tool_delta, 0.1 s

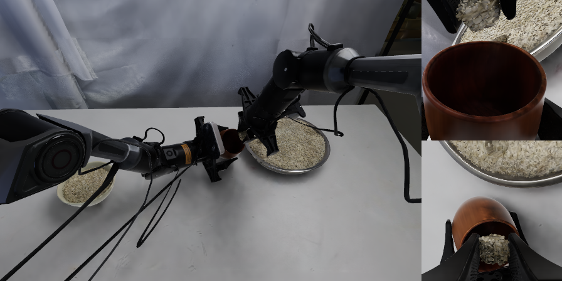R 76 381 441, -28 90 34, 33 42 -85, 22. L 38 441 471, 77 32 55, 26 64 -73, 75. Camera 495, -1 67 74, 100 2 0

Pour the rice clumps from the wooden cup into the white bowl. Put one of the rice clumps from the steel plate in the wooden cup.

R482501498505497498490 L501496502501502499485
